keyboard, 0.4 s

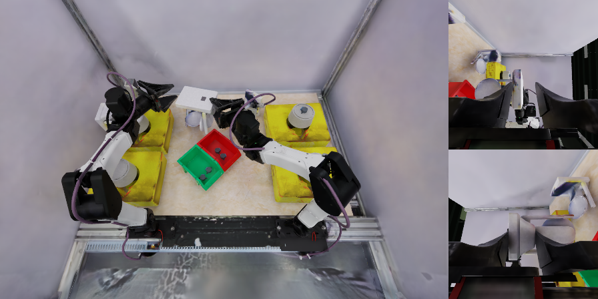R -55 559 512, -42 1 91, -1 100 -2, 55. L -217 522 550, 61 2 79, 4 -100 0, 50. Camera 857, -3 87 49, 100 3 0

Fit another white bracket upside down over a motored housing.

R> d44 f3 w18 e2 l25 x41 L> d41 f47 s36 e3 j19 x10
